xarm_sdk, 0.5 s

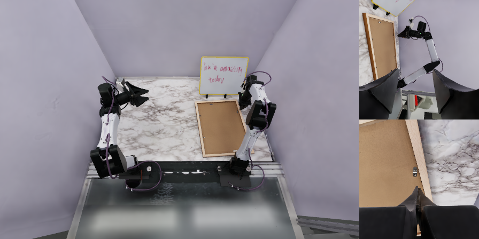R 418 -410 69, 19 -5 -98, -15 -99 3, 0. L 328 214 326, 61 -78 -12, 2 -13 99, 59. Camera -187 38 959, 49 -1 -87, 0 -100 1
right.set_servo_cartesian([418.2, -410.4, 68.7, 178.5, -11.4, -8.2])
right.set_gripper_position(0)
left.set_servo_cartesian([327.8, 214.0, 326.1, 96.7, -3.8, 37.5])
left.set_gripper_position(577)

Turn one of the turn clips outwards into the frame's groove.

right.set_servo_cartesian([418.1, -397.3, 81.5, 179.9, -11.9, 19.2])
left.set_servo_cartesian([327.7, 213.9, 325.9, 96.7, -3.7, 37.4])
left.set_gripper_position(585)
